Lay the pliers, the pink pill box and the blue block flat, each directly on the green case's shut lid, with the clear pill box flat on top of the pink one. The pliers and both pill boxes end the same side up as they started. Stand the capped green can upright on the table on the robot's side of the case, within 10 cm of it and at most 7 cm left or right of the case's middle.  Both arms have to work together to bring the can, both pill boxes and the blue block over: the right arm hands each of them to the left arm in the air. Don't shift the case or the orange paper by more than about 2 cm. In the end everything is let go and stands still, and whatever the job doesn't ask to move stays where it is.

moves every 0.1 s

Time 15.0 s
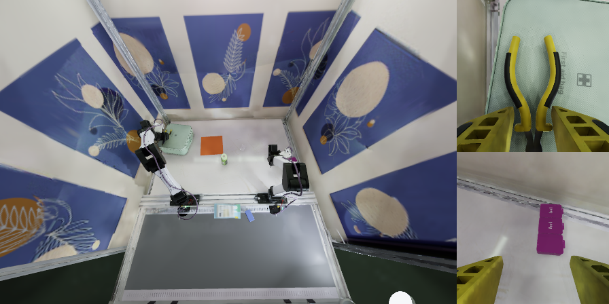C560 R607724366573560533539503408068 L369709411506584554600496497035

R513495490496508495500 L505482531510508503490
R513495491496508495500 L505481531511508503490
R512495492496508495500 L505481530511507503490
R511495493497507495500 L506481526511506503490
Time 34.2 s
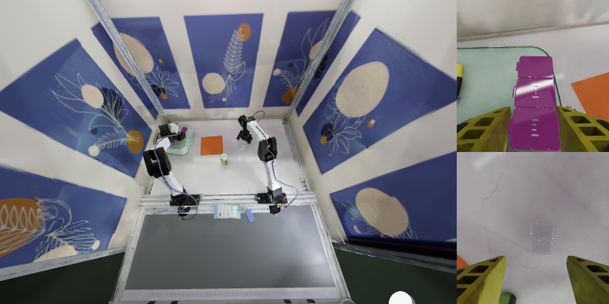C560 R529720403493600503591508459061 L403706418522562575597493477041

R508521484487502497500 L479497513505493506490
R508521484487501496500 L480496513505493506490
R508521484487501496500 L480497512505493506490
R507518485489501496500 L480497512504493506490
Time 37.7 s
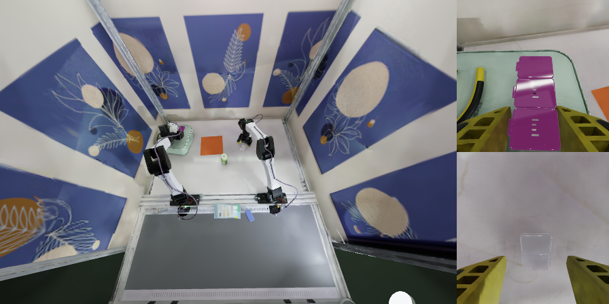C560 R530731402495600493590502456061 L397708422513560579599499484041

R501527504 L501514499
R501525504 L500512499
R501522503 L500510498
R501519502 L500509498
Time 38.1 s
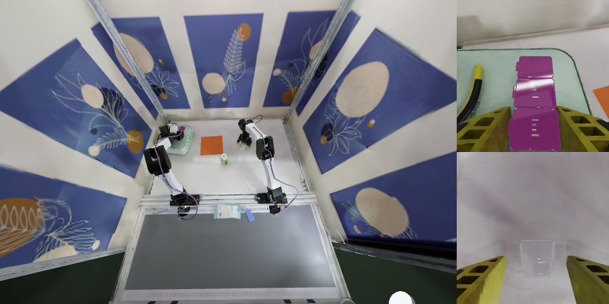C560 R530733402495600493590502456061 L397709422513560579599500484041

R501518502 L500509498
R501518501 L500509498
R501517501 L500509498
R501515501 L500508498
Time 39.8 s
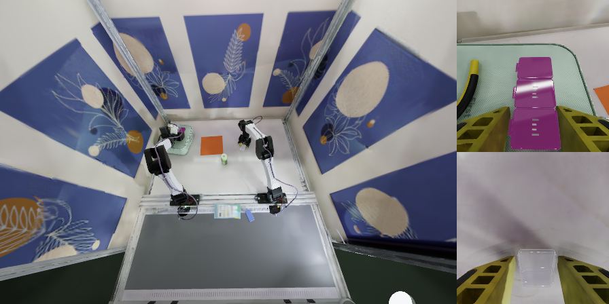C560 R530736403495600492590501456042 L397711422513560579599499485043

R500500500500500500460 L500500500500500500526
R500500500500500500462
R500500500500500500462
R500500500500500500462
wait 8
R500496500500501501490 L500492498
R500492500501502501490 L499484496
R500484500502505503490 L500471493
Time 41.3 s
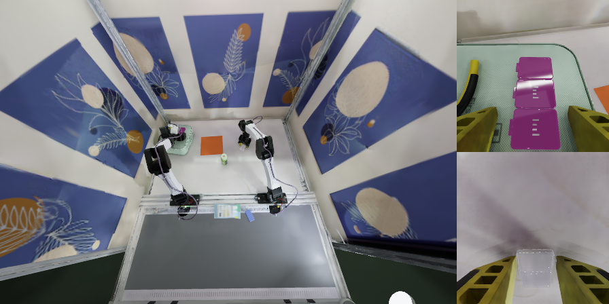C560 R530736403494600492590501456038 L397711422513560579599498485069

R499477500502506504490 L501457490
R498469499503508505490 L511448484501503502500
R497462498504509506490 L518442480504505504500
R495455497506510506490 L529452477506508505500
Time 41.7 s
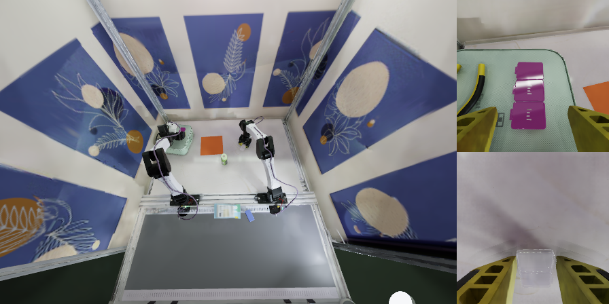C560 R530735402492599491588503452038 L399702418513560579599499484069

R493448497507510507490 L537467474505510506500
R491445498509511508490 L545486471503511506500
R489445498510510508490 L545491473503511507500
R487449495509510508490 L541488475505511507500
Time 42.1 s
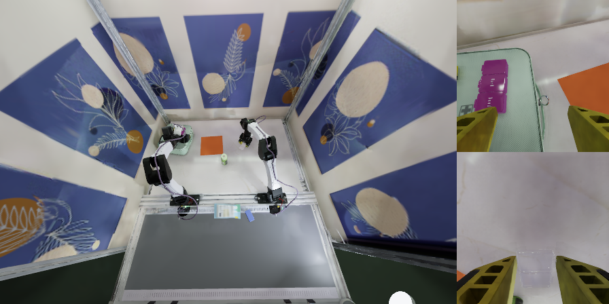C560 R529727400487599494584508446038 L413701409520560577597501474069

R484451495509509508490 L538480478509510508500
R483453494509509508490 L537476480511510508500
R481454492510508508490 L537476480511510509500
R478454490510508509490 L537476481511510508500
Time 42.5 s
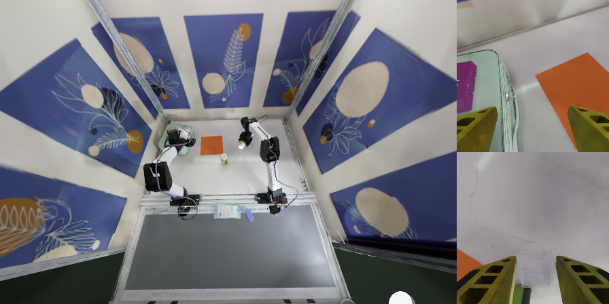C560 R527721398483598499579513440038 L426700402526558577593506464069

R476453490511507509490 L536478480511509508500
R477453492511507509490 L536479480511509508500
R478454493511507509490 L536480480512509507500
R478455492511508509490 L535480481512509507500
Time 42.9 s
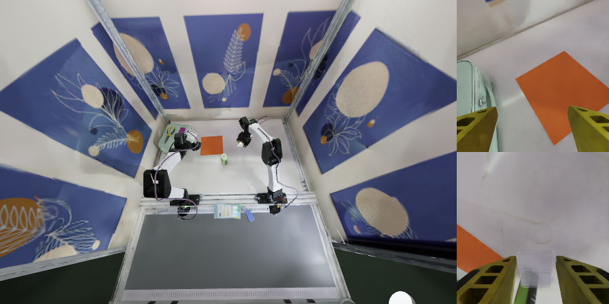C560 R523715394479598503575519437038 L439699394532556577588513454069

R479456491510508509490 L535480481512509506500
R478455491511508509490 L535480481512509506500
R478454491511507509490 L535480481512508506500
R478455490511507509490 L534480480512508506500
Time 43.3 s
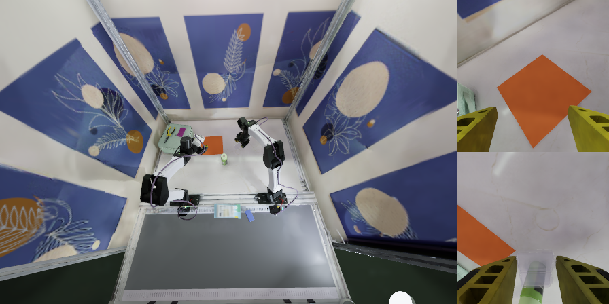C560 R518710391475596509571524434038 L452698387539553575581519445069

R479455490511507509490 L534480481512508505500
R480456490511507509490 L533481481513507505500
R480456490511507509490 L533481481513507504500
R479458490511507508490 L533482481513507504500
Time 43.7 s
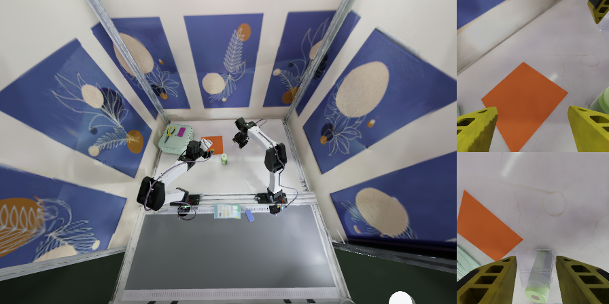C560 R513705387471595514567530432038 L465698379545551574574525438069

R479459489511507508490 L533480482513507503500
R480462489510506507490 L533479483513507503500
R482465490510506506490 L533479483513507502500
R486468493510506505490 L533480483513507502500
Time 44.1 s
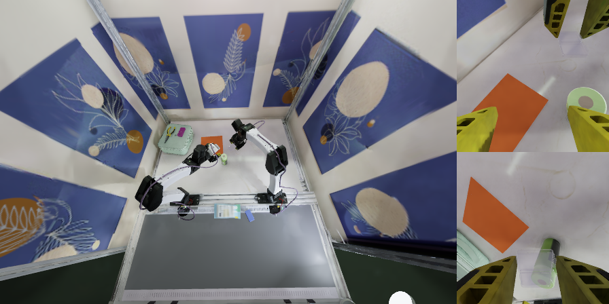C560 R507701382468593516564534431038 L478698372551548571566532431069

R489470495509505504490 L533481483513507502500
R493471498509504503490 L534483490512506501500
R496471501509504503490 L534486497511504501500
R498471503509504503490 L523490503509502501500
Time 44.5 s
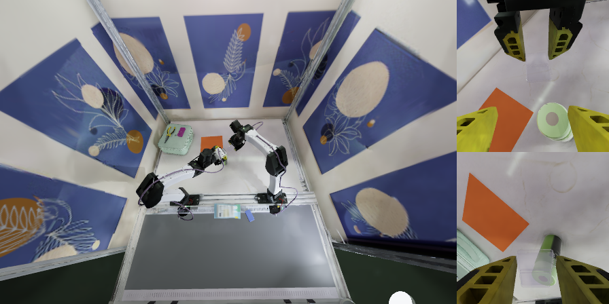C560 R506701380469594517563534430038 L489699366557545569558537428069

R498471503509503504490 L520485512508500500500
R498471503509503504490 L518475519508499497500
R498471503509503504490 L519472522508499497500
R498473502508502504490 L517474518508499497500
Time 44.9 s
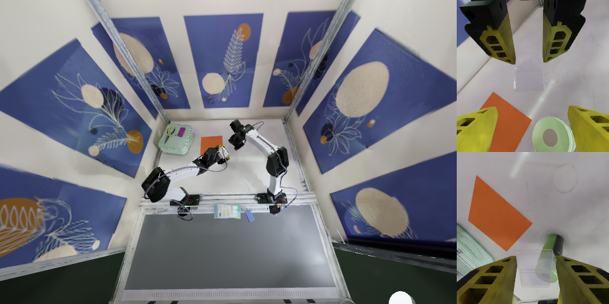C560 R505698381468592521561537430038 L494699370556545569558538428069

R498480502506501503490 L515476514507499497500
R499490502503501501490 L513478512507500497500
R499499502 L513478512506500497500
R499501502 L512477512506500497500
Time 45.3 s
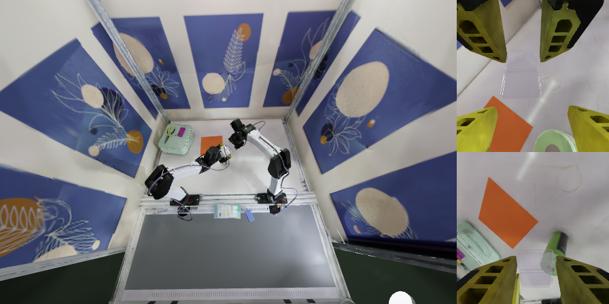C560 R506694381467591525560541431038 L496699372556545570558539428069

R498501502 L513477512506500497500
R498500502 L513478512506500497500
R498500501 L511479510506500498500
R498501501 L509479508506500498500
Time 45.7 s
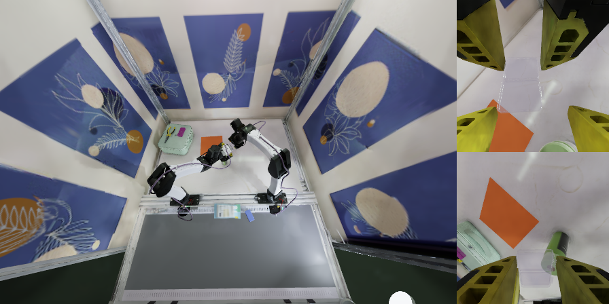C560 R505693381467591525559541431038 L498699374556545570558539428069

R499502501 L507479506506500498500
R499503501 L506479505506500498500
R500503501 L506480505506500498500
R500504500 L506480505506500498500
